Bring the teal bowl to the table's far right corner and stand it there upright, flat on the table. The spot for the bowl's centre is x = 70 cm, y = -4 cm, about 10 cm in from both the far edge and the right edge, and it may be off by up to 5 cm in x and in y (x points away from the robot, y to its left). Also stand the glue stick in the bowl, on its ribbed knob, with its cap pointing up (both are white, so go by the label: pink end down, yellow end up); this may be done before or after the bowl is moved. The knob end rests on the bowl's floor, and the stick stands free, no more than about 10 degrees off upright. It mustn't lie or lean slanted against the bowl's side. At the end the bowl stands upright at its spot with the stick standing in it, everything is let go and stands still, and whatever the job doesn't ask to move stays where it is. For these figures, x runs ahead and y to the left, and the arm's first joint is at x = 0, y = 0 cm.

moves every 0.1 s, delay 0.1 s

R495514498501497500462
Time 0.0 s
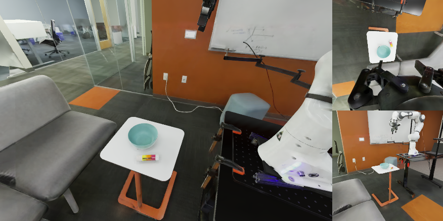C538 R527509361480597485474480405088e642442308

R489528496503493499462
R489526496503493500465
R486533496504492500474
R484536497505491500483
R482541497506489500493
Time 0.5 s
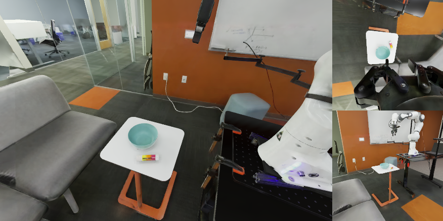C538 R524518359482597485480482404054e640442309

R487532498505491500500
R486533498506490499500
R485535499507490500500
R483540498507488500500
R487532499506491500500
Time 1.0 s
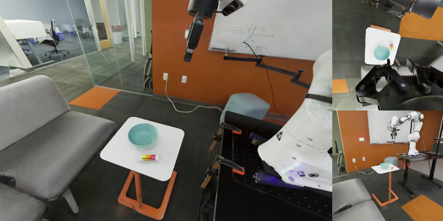C538 R519531357484598488490486401051e634440312

R486534499506490499500
R485536500506490499500
R482541499507488500500
R486532500506491500500
R486534499506490500500
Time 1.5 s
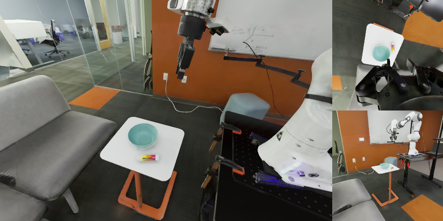C538 R514545355487599491501491400051e626438315

R484535499506489500500
R482540498506488500500
R486532499505491499500
R485535499506490499500
R483536499506489500500
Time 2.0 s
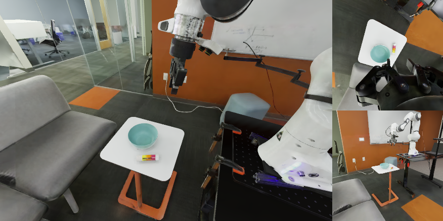C538 R509558353489599494512496401051e615437317

R481541498506488500500
R485532499505490500500
R484535499505490500500
R482536499506489500500
R479540498506488500500
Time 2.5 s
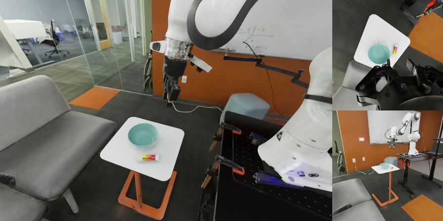C538 R505571351490599498523500403051e602439320

R483531499505490500500
R481534500505490500500
R479536501506489500500
R476541501506488500500
R480532501505491500500
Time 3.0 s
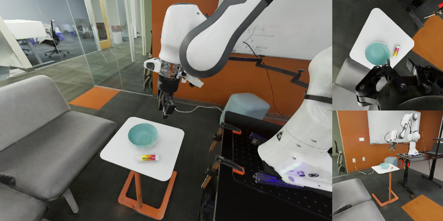C538 R501584349491600502534505406051e590442321

R479535501505490500500
R478537501505489500500
R477542501505488500500
R480533501504490500500
R480536502505490500500
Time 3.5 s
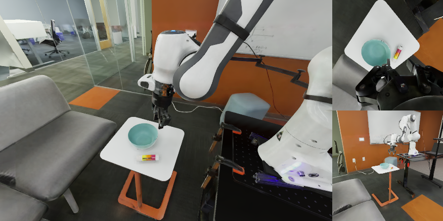C538 R497598348492599506544509411051e576448323

R480539503505489500500
R480541504506489500500
R482534505505491500500
R484532507504493501500
R485527508503494501500
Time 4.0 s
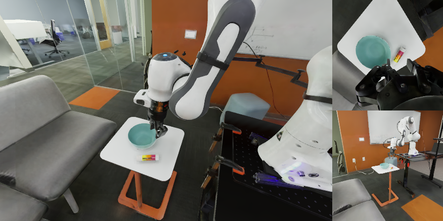C538 R493611347493599509553512416051e563456323

R487523509503495501500
R488520509503495501500
R489516508503496501500
R490513507502496502500
R490511506502496502500
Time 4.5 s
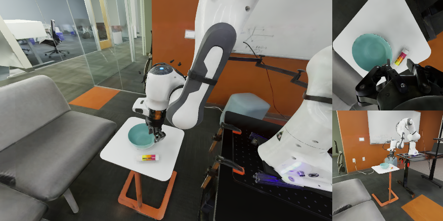C538 R492620348493599511556513418051e557462323

R491510506502496502500
R491509506502497501500
R491509507502497501500
R491506507502497501500
R492503506502497502500
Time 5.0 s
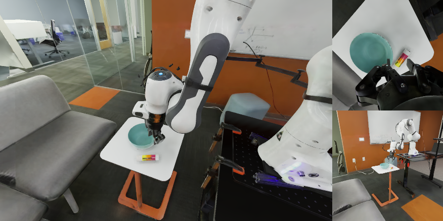C538 R491624348493599511557513419051e554465324

R492501506502497502500
R493500505502497502500
R493499505502498501500
R494499505502498501500
R495499504
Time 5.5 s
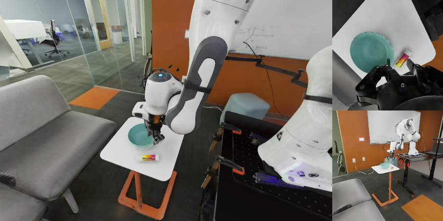C538 R490624349492599512558514420051e553466324

R496500502
R498501501
hold
hold
hold
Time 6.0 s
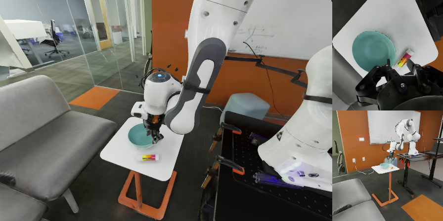C538 R489624349491599513559516421051e552467323

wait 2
R498510502
R496521504
R495533506
R494541507
R494541508
R494537507
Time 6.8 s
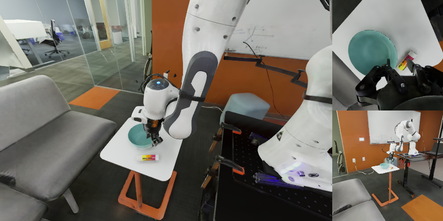C538 R488632350491599513560516421051e548473324

R494528506
R494519504
R495511502
R496506500
R497503499
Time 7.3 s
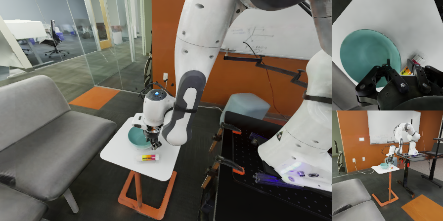C538 R487641352492599514560516422051e543481325

R498502499
R499501499498501501460
R499501499498501501460
R500501499498502501460
R500501498498501501462
